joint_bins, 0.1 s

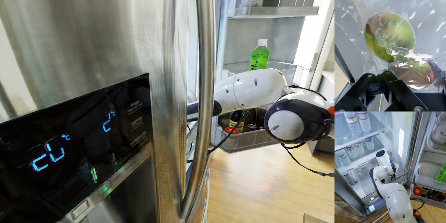R joints -17 51 7 -62 -22 110 89, 733 -229 35, -8 -27 -96, 100 -8 -6, 51. Camera 321 450 581, 52 -74 -42, -82 -57 -3

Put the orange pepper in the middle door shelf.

129 126 129 131 129 123 127 33
